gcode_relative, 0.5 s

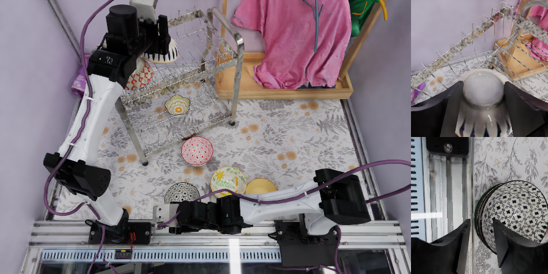R 36 99 100, 20 69 -69, 96 0 28, 32. L 467 155 424, 92 -30 -27, -31 -95 -1, 55. Camera -181 12 965, 50 1 -87, 0 -100 -1

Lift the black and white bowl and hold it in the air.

T1 G91 G1 X-0.3 Y0.2 Z0.5 A0.0 B0.0 C0.0 S32.9
T2 G91 G1 X-0.1 Y1.0 Z-10.4 A0.2 B-0.1 C0.0 S14.5
